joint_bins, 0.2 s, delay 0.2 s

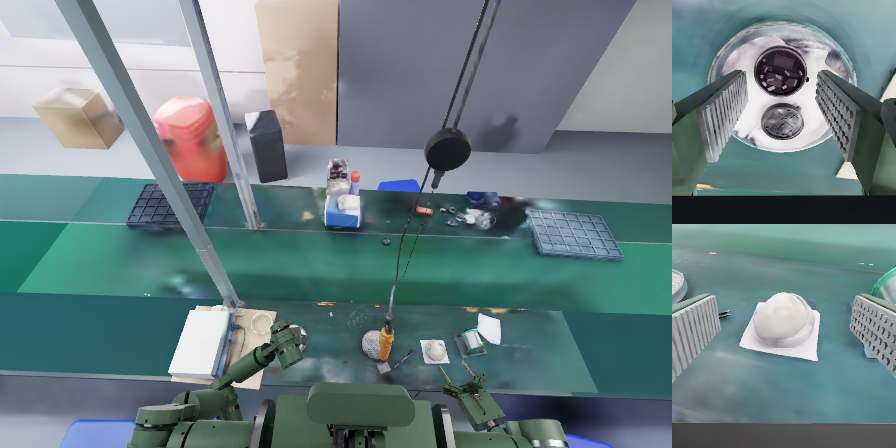R joints 88 -15 1 129 -78 -64 -61, 296 -369 94, 88 24 -42, 26 -96 0, 82. L joints -105 -97 152 -117 1 126 113, 368 206 39, 20 2 -98, -10 100 0, 48. Camera -48 38 1249, 64 1 -77, 3 -100 1

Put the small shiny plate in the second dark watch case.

128 128 128 128 128 128 128 255 116 101 100 165 135 129 107 123
